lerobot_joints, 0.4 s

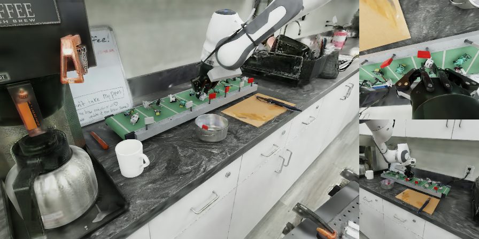R joints -8 32 18 -103 -24 151 27, 719 109 69, 31 -1 -95, 4 100 0, 32. Camera 46 625 425, 75 -45 -49, -52 -86 -1
{"j1.pos": -8.0, "j2.pos": 31.8, "j3.pos": 18.3, "j4.pos": -103.5, "j5.pos": -23.9, "j6.pos": 150.9, "j7.pos": 26.5, "grip.pos": 37}

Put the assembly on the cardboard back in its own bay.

{"j1.pos": -6.4, "j2.pos": 33.3, "j3.pos": 16.7, "j4.pos": -101.8, "j5.pos": -25.6, "j6.pos": 153.4, "j7.pos": 28.1, "grip.pos": 0}
